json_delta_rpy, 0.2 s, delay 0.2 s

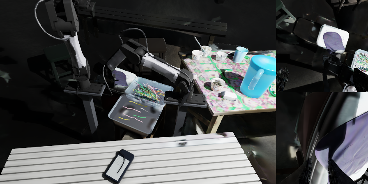R 267 209 373, 48 7 -88, 88 2 48, 27. L 273 314 866, 46 -1 -89, -1 -100 1, 94. Camera -716 -136 1229, 74 11 -67, 15 -99 0

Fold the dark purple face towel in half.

{"right": {"position": {"x": 0.4, "y": -39.9, "z": 41.5}, "rotation": {"roll": 8.6, "pitch": 7.7, "yaw": -8.0}, "grip": 0.49}}
